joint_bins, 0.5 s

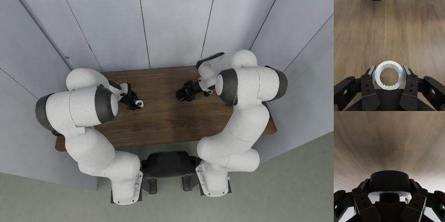R joints -20 13 18 -139 65 127 -10, 463 -123 54, 3 76 -65, -100 2 -2, 67. L joints -11 2 14 -149 -59 132 96, 416 158 59, 3 -63 -77, -100 -2 -2, 47. Camera -174 10 1039, 47 -2 -88, -8 -100 -2

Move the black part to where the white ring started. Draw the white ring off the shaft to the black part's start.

126 141 124 134 125 130 120 81 130 139 128 131 121 129 140 21
